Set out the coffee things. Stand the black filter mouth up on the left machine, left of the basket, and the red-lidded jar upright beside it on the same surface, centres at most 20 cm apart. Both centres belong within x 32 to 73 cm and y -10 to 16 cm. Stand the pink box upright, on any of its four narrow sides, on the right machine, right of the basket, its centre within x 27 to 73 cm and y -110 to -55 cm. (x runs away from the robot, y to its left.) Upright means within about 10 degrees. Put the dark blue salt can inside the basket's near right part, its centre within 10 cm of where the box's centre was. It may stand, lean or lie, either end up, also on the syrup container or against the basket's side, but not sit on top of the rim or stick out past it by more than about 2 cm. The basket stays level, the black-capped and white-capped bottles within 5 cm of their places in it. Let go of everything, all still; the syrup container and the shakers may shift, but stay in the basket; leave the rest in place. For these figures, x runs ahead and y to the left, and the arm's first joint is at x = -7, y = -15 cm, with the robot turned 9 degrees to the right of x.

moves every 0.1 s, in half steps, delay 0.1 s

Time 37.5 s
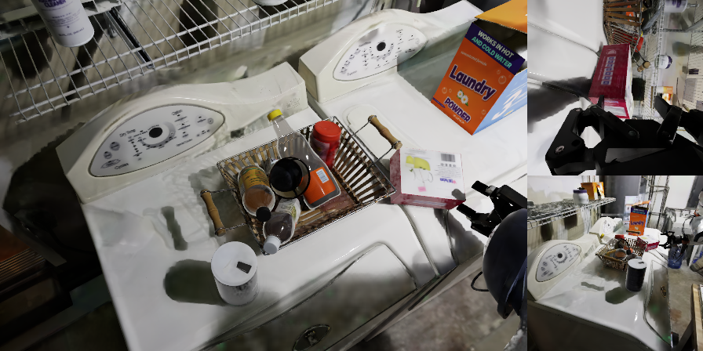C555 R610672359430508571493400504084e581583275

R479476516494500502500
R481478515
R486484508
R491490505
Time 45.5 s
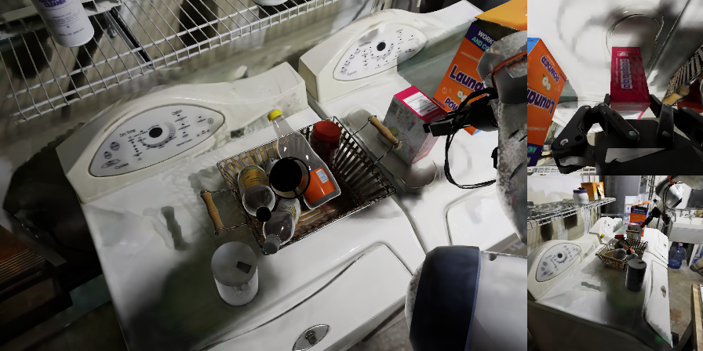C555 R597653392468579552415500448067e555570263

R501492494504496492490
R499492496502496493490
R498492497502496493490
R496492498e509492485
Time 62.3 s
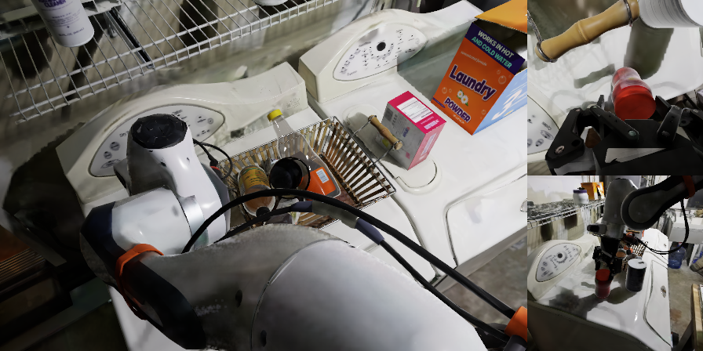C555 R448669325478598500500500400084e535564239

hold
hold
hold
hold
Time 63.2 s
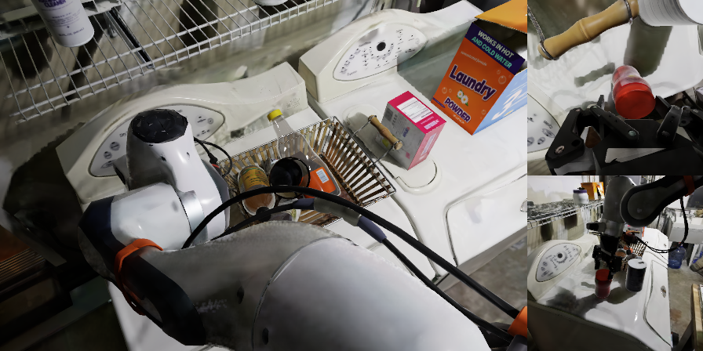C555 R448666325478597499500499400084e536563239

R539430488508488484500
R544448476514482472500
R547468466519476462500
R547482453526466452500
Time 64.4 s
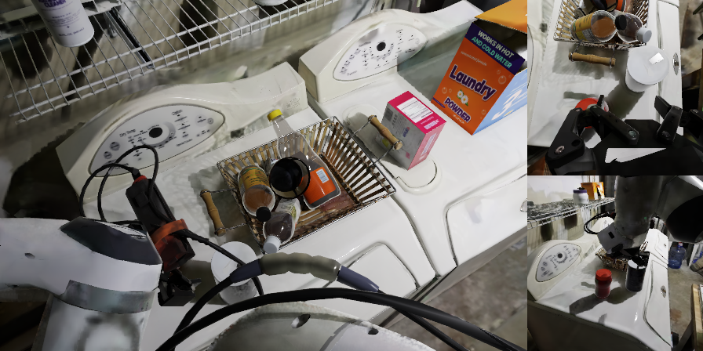C555 R467654309538585535557509418084e542560231

R561484445530460457500
R551488461524466466500
R543492474522472473500
R531494488518478481500
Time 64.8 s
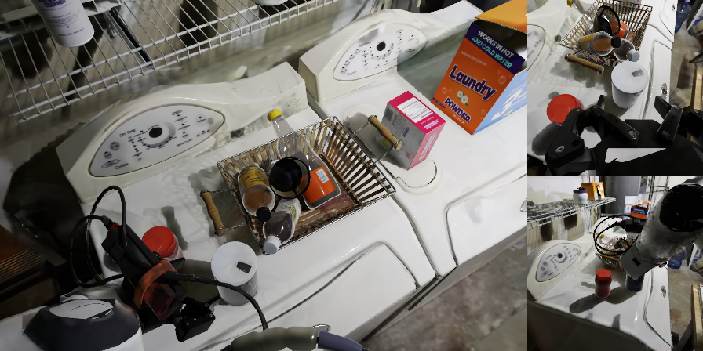C555 R475653301549569553573501431084e545559228

R522496496513482487500
R513494497511488494500
R509492498508492497500
R506492498506492501500
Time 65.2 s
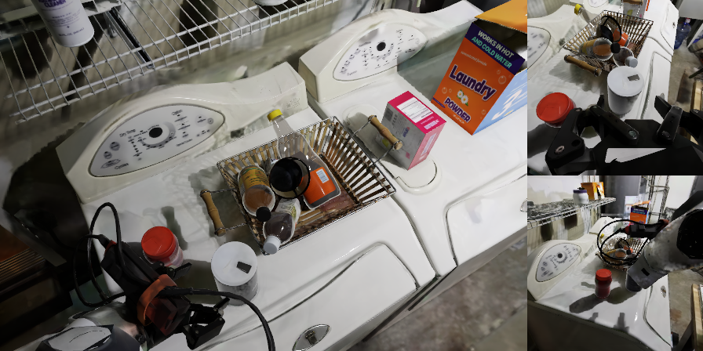C555 R478653301551563559576498436084e546559227

R503492498506492501500
R503492498506492501500
R504494495504494502500
R502496496
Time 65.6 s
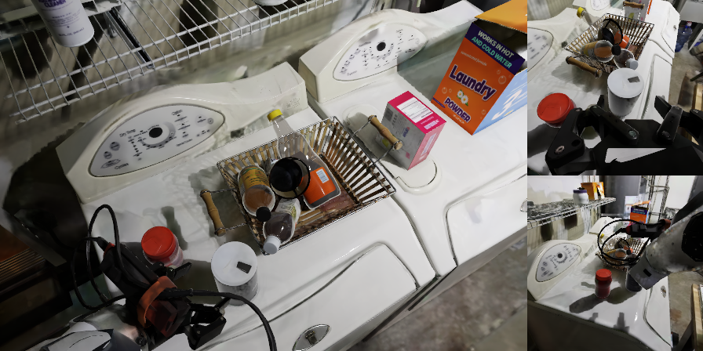C555 R478653301550562561578499437084e547559227

hold
hold
R500504503
R498504504
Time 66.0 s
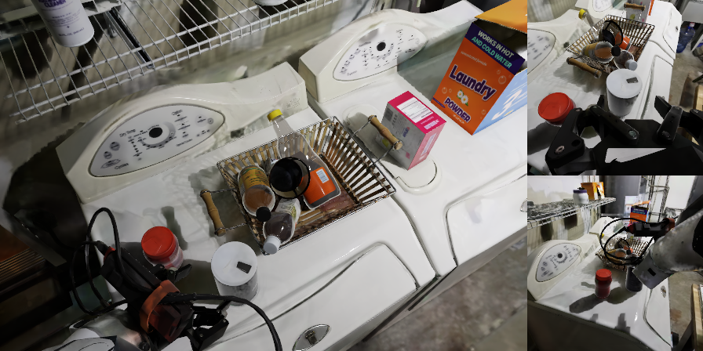C555 R478652300549561562579500438084e549558226

R497504502
R494504502
R494504502
R496504501
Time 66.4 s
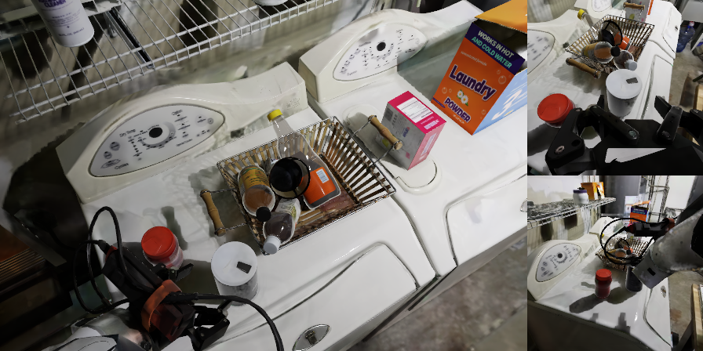C555 R479652300549562562579500438084e549559226

R496502501
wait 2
R498510501505500496500
R500516503509500493500
R502538506522500483500
R503554508532502473500
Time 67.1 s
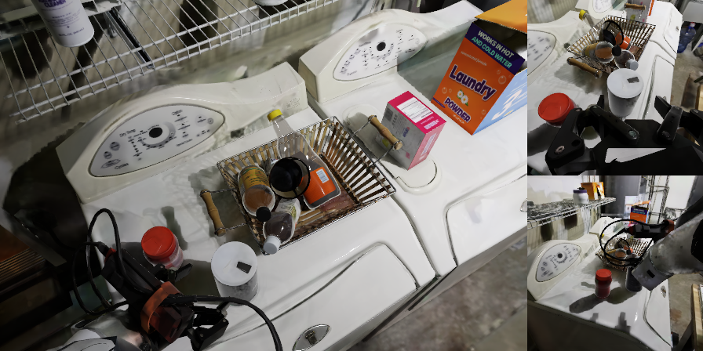C555 R478653301549560564579501438084e547559226

R505572506545502463500
R505582506551504455500
R503578508551502458500
R503570513548502460500
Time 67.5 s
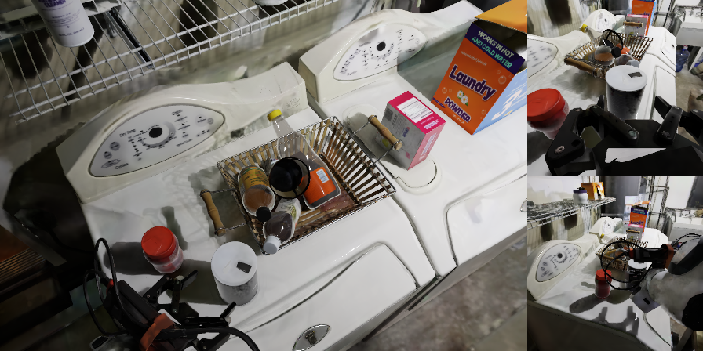C555 R480664302556538573579501439084e532563226

R508550527535504470500
R514534537525504480500
R521518547514504489500
R530508552508506494500
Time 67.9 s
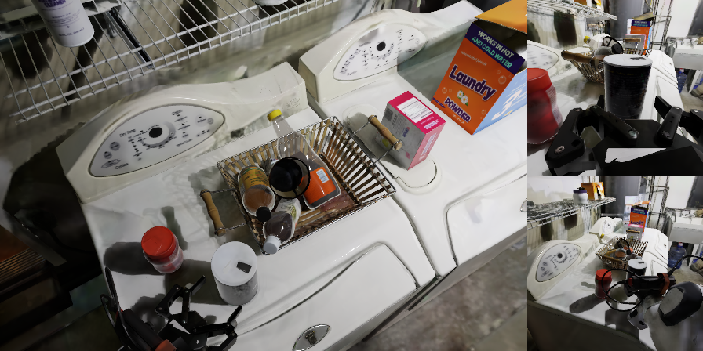C555 R482674305559517579580500440084e515571225

R530504548503506498500
R525506539
R517506525
R511506511
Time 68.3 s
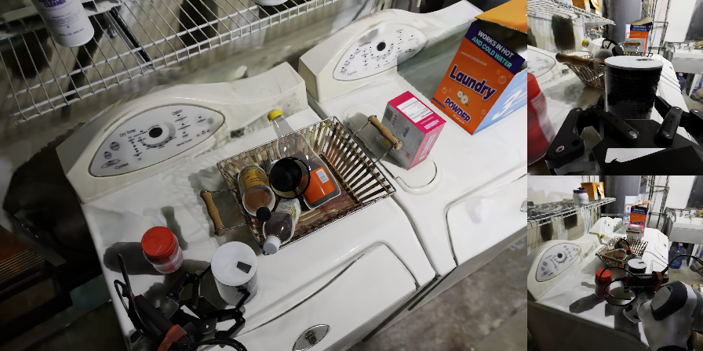C555 R486675311561513578579501438084e513572227

R506504505
R505504504
R504504502498500501460
R504504502498500501460
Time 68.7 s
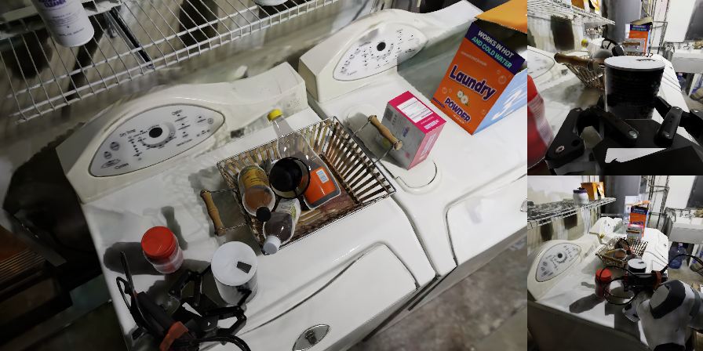C555 R486675312561513578579501438083e513572227

R503504500498500501460
R503504500498500501460
R502492499498500501460
R503482498
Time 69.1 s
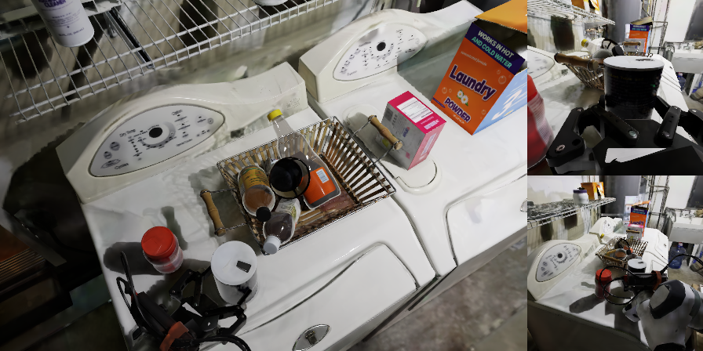C555 R486675312561514578579501438081e514572227

R502450493
R501418489
R501380484
R502348480
R506328478
R510320477
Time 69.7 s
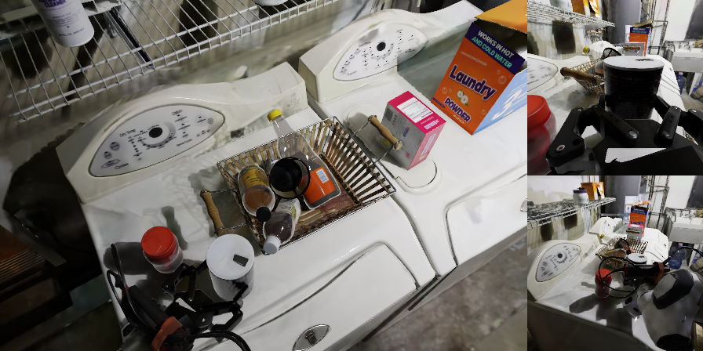C555 R485664311561515578579502438081e520568227

R511322479
R514328482
R515350483499500493490
R515368486499500493490
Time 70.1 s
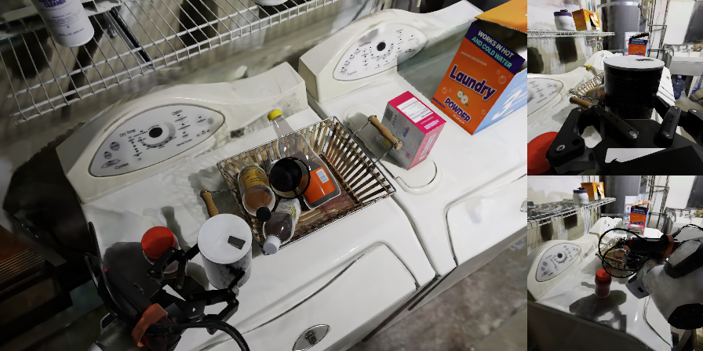C555 R485643310561516578579503438081e534562226

R510398487499500493490
R507418487501502494490
R505440486501502494490
R503452488502502493490
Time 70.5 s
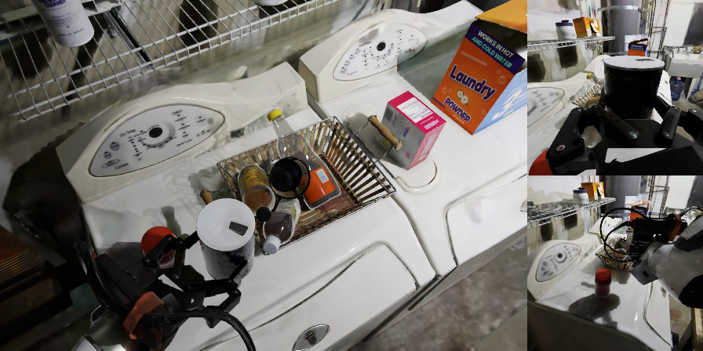C555 R486632310560517578579502438081e542560226

R501458489501502492490
R501460489501502492490
R500460490501500492490
R500460490502502493490
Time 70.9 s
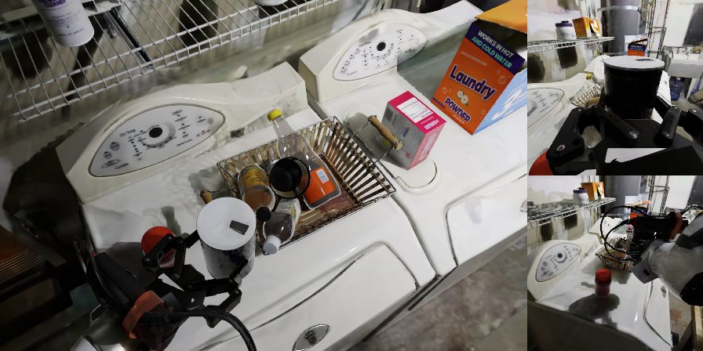C555 R486631310561516578579502438081e542560226

R500466490
R499476493
R500486497
R500496500
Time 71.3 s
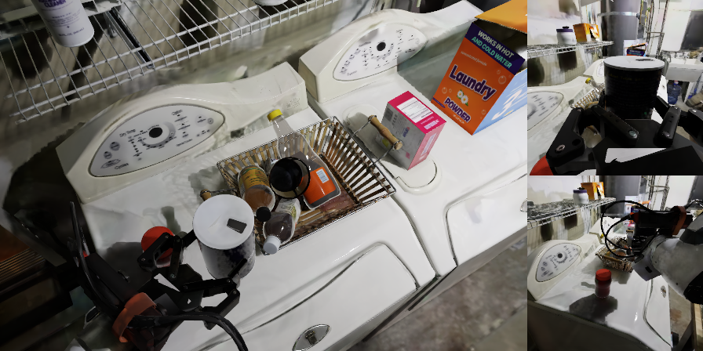C555 R486627308561514578578501438081e543559225

hold
R500504503
R500504503
R500504503
R500504503
R500504503
R500504503
R498504501
R498504501
R505504506497500502490
R510504510492502506490
R526506523479506516490
